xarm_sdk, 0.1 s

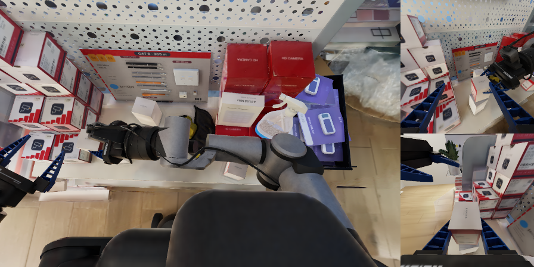R 284 340 231, 8 92 -38, 100 -8 0, 52. L 243 421 321, 90 -36 -25, -37 -93 0, 101. Camera 145 21 838, 28 1 -96, 4 -100 0
right.set_servo_cartesian([284.1, 340.4, 231.0, 179.8, -68.0, 85.4])
right.set_gripper_position(435)
left.set_servo_cartesian([243.2, 420.8, 320.6, -179.7, -75.5, -21.9])
left.set_gripper_position(850)

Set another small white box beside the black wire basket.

right.set_servo_cartesian([279.0, 312.5, 229.7, 179.9, -68.9, 85.3])
right.set_gripper_position(289)
